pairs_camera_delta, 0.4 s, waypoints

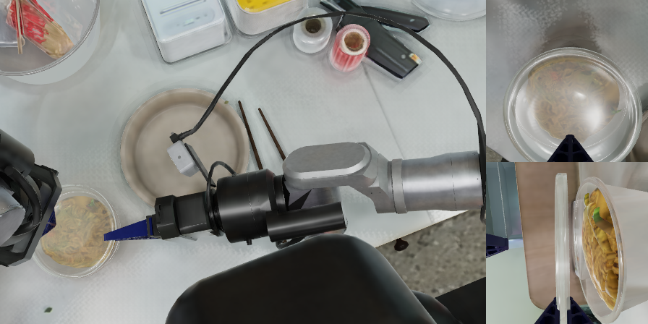R -179 100 964, -98 14 16, 18 16 97, 7. L -253 80 921, 1 18 98, 37 -91 17, 0. Camera 1063, 0 -18 -98

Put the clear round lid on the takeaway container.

R: position x=-5 y=+3 z=+5 rotation rx=-0.2 ry=+0.2 rz=+0.0 grip=-7 | L: position x=+0 y=+0 z=+0
